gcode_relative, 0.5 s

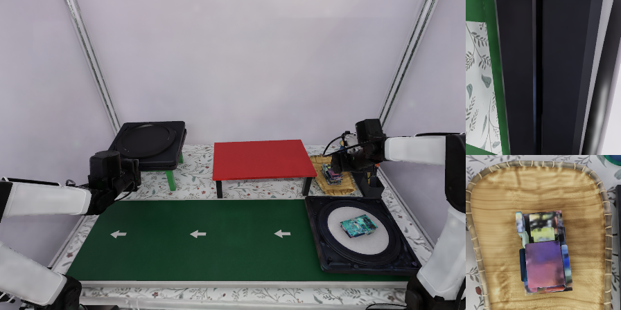R 456 -373 115, 63 4 -78, 5 -100 0, 78. L 405 348 161, 94 2 -34, 34 2 94, 36. Camera -200 -4 667, 80 3 -60, 2 -100 -2

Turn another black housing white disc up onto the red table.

T2 G91 G1 X-1.7 Y1.5 Z-0.4 A-0.4 B-7.8 C0.1 S29.7
